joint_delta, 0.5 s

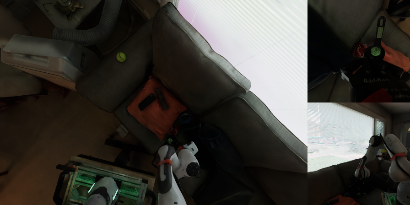R joints -64 46 13 -121 -7 167 -49, 372 -401 198, 11 7 -99, -1 100 7, 4. Camera 556 -174 1133, 7 2 -100, 24 -97 0

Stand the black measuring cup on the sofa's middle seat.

R464567478600504405485496
